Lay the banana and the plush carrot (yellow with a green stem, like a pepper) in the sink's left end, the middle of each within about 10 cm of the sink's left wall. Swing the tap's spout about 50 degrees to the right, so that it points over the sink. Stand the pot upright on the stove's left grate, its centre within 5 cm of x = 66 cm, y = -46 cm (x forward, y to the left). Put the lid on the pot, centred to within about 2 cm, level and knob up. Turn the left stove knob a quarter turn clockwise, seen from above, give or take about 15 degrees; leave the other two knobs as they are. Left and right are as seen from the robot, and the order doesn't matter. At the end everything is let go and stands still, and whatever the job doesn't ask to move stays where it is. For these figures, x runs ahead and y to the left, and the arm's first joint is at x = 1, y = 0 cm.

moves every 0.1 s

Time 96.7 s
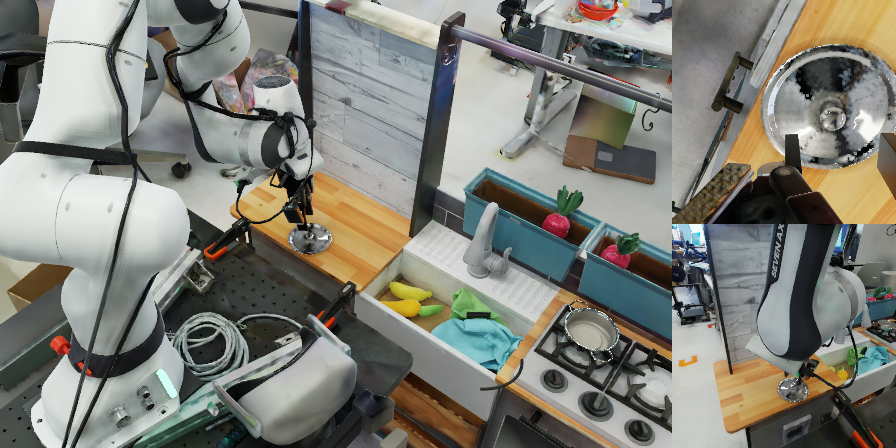C544 R486750508514599495521502598043e441592459

R504524504
R504525504
R503525505
R503523505
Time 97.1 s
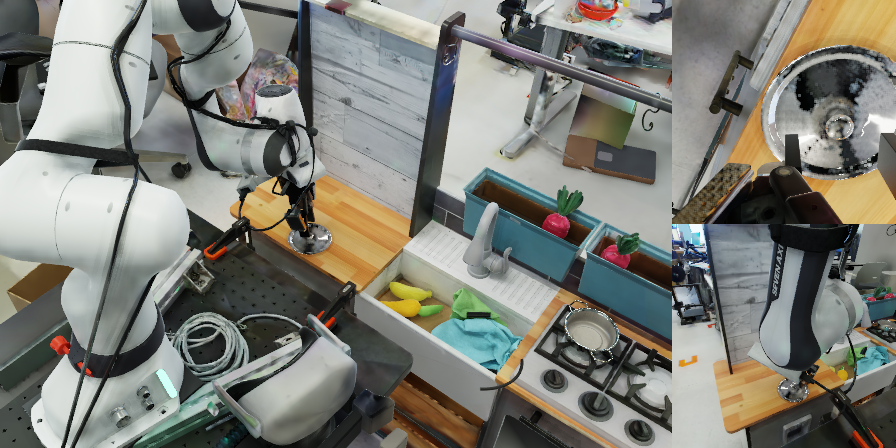C544 R487755507514599495521502598043e441596461

R502521506
R502519506
R501518506
R501518505
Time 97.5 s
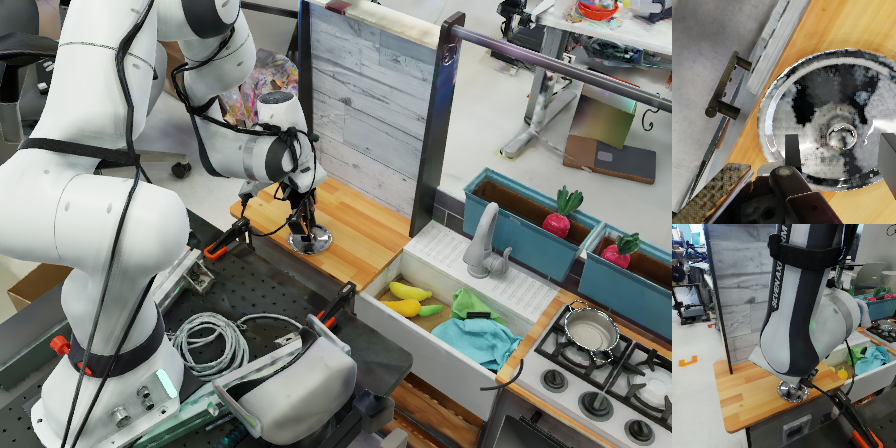C544 R487758507514599495521502598043e442599462

R501515505
R500513504
R500510504
R499509504
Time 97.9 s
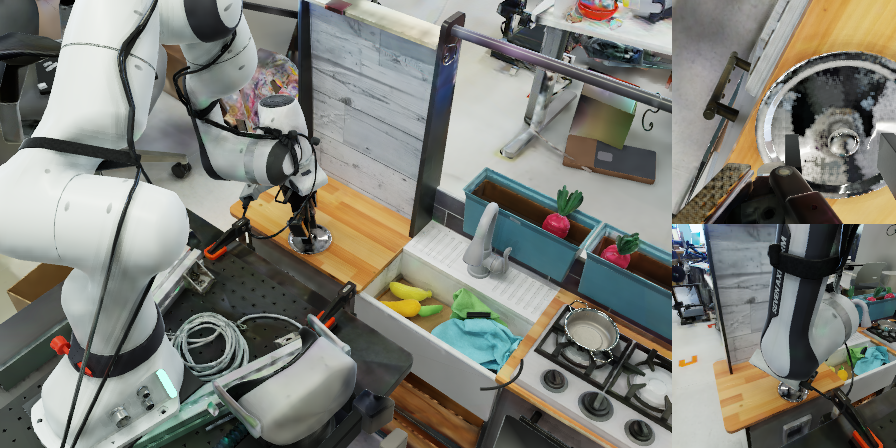C544 R488760507515599495521502598043e443601462

R499508505
R499508504501501501460
R500507504501501501460
R500506502501501501460
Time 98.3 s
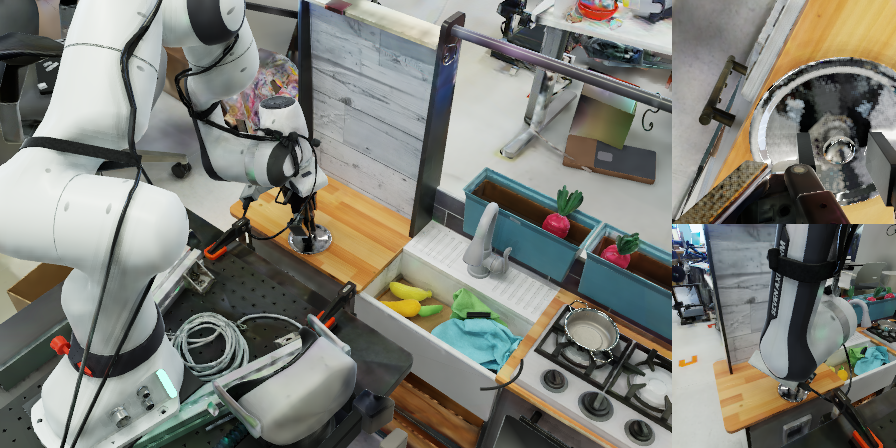C544 R487761508514599496521501598026e443602463

R500503501500501501470
R500501501500501500479
R499500500500500500483
R499500499500500500484
R499500499500500500484
R503485504500499500490
R507470508500497500490
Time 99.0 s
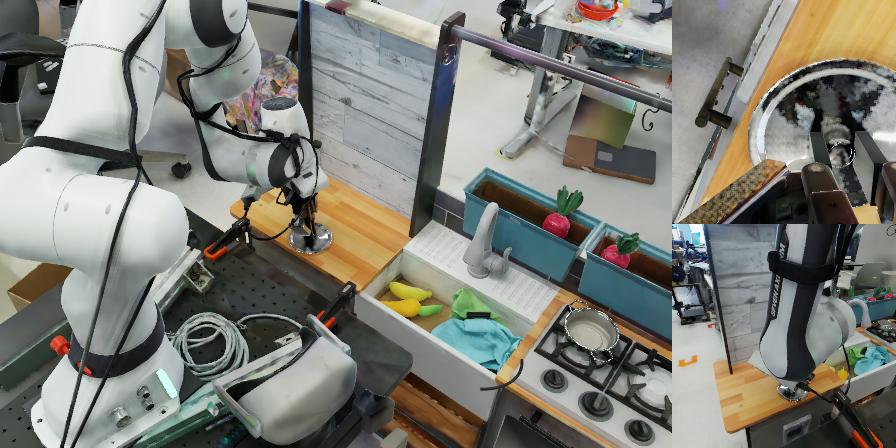C544 R488761509514599496522500598017e444602463

R515456505499495500490
R523445498499494500490
R528447482498493501490
R529454467497493501490
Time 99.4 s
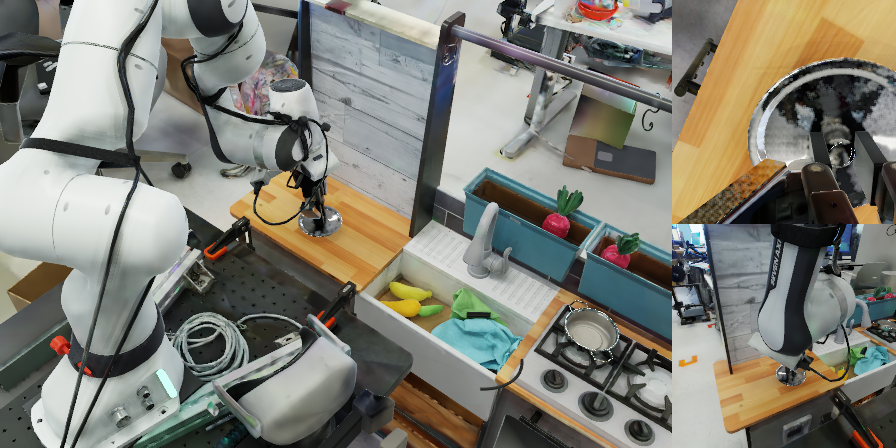C544 R495751512515599499519498598017e446596459

R528465454496492501490
R526472448496492501490
R524476448497492501490
R523477451498492501490
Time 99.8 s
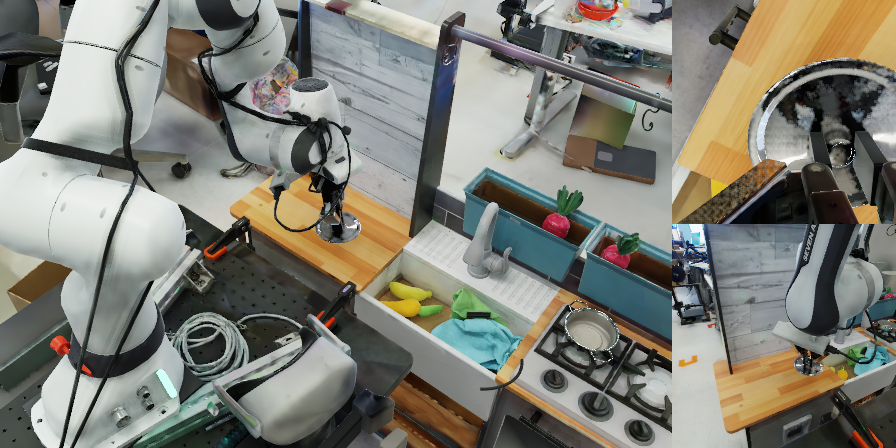C544 R504746500514599497515500599017e452590454

R523477453499492501490
R522477455499492501490
R521477456500492501490
R520477457500492501490
